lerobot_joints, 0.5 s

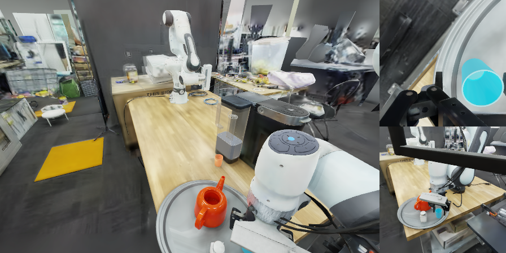R joints 25 32 26 -129 -31 154 128, 303 424 43, -2 -1 -100, 80 59 -3, 68. Camera 204 675 531, 77 -40 -50, -45 -89 1
{"j1.pos": 24.5, "j2.pos": 32.3, "j3.pos": 26.2, "j4.pos": -128.9, "j5.pos": -31.0, "j6.pos": 154.3, "j7.pos": 127.5, "grip.pos": 78}

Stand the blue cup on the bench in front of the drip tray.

{"j1.pos": 25.8, "j2.pos": 34.1, "j3.pos": 24.8, "j4.pos": -127.4, "j5.pos": -33.6, "j6.pos": 155.5, "j7.pos": 129.7, "grip.pos": 0}
